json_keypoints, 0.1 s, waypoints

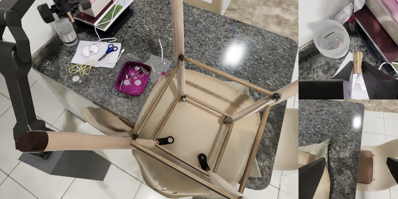R 348 -391 277, 76 2 -65, 2 -100 0, 86. L 498 534 174, 33 36 -87, 77 -64 3, 10. Camera 21 -10 648, 43 17 -89, 36 -93 0
{"right": {"points": [256.5, -392.8, 355.4, 346.3, -337.9, 277.1, 348.8, -443.9, 277.4]}, "left": {"points": [458.1, 491.3, 278.5, 509.3, 524.5, 174.1, 486.3, 543.7, 173.2]}}

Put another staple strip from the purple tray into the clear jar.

{"right": {"points": [256.5, -392.8, 355.5, 346.4, -337.9, 277.3, 348.8, -443.9, 277.6]}, "left": {"points": [455.6, 542.3, 283.1, 505.8, 591.6, 185.0, 484.5, 605.9, 184.7]}}
